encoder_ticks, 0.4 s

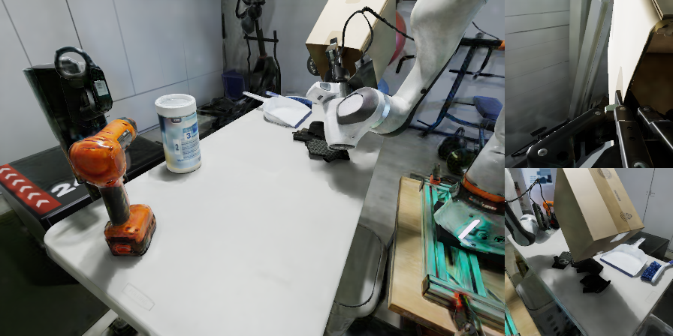R joints -23 8 37 -151 -125 54 28, 493 -112 348, 37 -66 66, -19 -74 -64, 5. Camera 298 749 439, 39 -73 -56, -87 -49 3
1791,2143,2471,335,630,2662,2372,5

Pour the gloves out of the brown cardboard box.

1778,2080,2458,310,596,2703,2369,0
